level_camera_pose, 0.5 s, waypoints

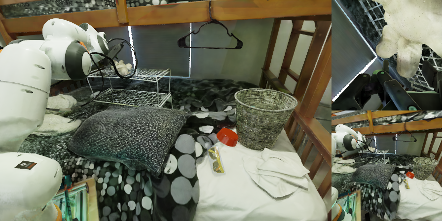R -371 224 1149, 11 63 77, -68 61 -40, 54. Camera 669, -3 48 87, 100 6 0
R407556537511563577432561460054

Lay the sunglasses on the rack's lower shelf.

R410546519514563576425557467054
